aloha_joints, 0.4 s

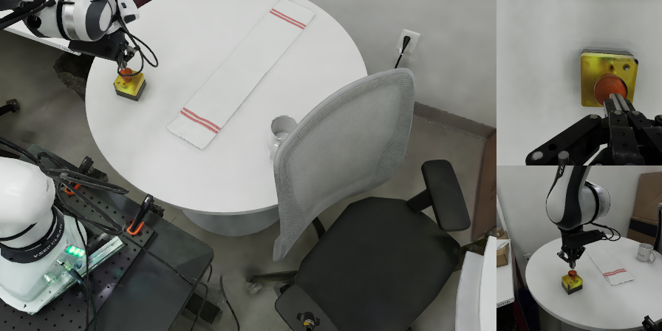R joints 22 28 0 -127 -1 156 11, 505 208 123, 0 0 -100, -22 97 0, 0. Camera -7 -526 1098, 38 23 -90, 51 -86 0
[0.387, 0.493, -0.001, -2.222, -0.023, 2.731, 0.191, 0.00]

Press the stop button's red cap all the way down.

[0.387, 0.521, -0.001, -2.215, -0.023, 2.751, 0.191, 0.00]
